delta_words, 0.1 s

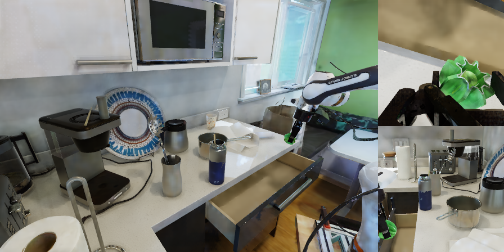R 532 410 870, -18 98 9, -55 -3 -83, 64. Camera 550, 0 36 93, 100 1 0

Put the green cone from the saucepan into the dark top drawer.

R right 11 down 55 near 14 tipnear 1 cw 5 tipright 1 close 40
